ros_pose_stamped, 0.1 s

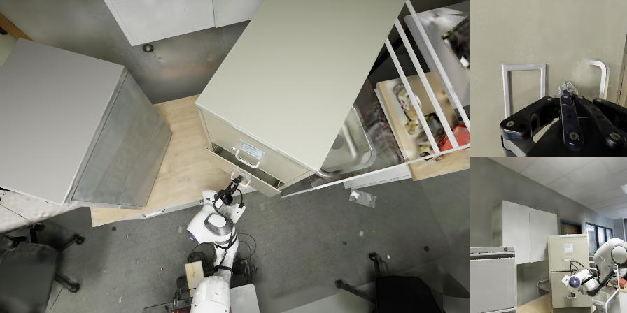R 719 -323 281, 59 -66 -46, -34 31 -89, 0. Camera 576 -259 1385, 22 -6 -97, -19 -98 1
pose: {position: {x: 0.7189, y: -0.3225, z: 0.2813}, orientation: {x: -0.323, y: 0.792, z: -0.488, w: 0.175}}
gripper: {position: 0.0000}

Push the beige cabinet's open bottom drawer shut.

pose: {position: {x: 0.7461, y: -0.3483, z: 0.2803}, orientation: {x: -0.330, y: 0.791, z: -0.486, w: 0.172}}
